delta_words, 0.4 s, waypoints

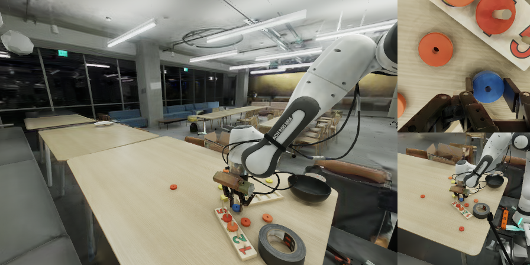R 154 468 571, -1 100 1, -79 -1 61, 36. Camera 488, 0 25 97, 100 1 0

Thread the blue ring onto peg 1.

R left 1 up 79 near 34 tipnear 1 ccw 13 tipright 1 close 36
